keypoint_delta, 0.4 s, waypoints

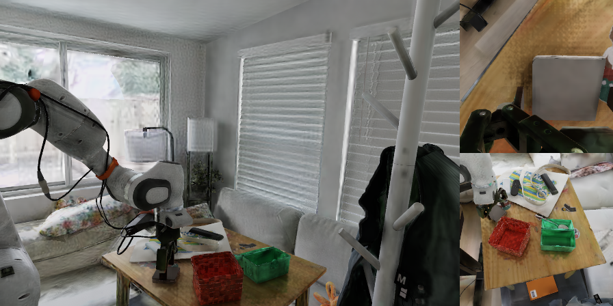R -173 502 857, -1 100 -2, 5 2 100, 88. Camera 519, 1 14 99, 100 -4 0

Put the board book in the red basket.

R498507498503503510503498501
